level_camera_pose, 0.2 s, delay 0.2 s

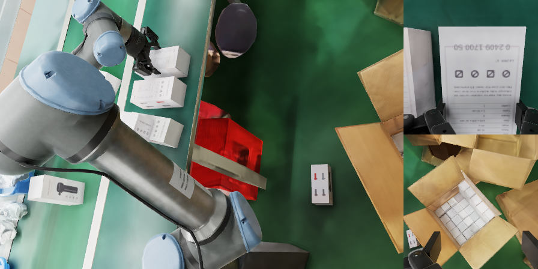R 188 436 96, 18 89 42, 93 -1 -38, 88. L -627 789 579, -1 100 0, 16 0 99, 69. Camera 1584, -49 81 32, 86 51 0
R547609274518589542593499462088 L343697395499600500516500599069

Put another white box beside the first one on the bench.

L343698395499600500516500599071
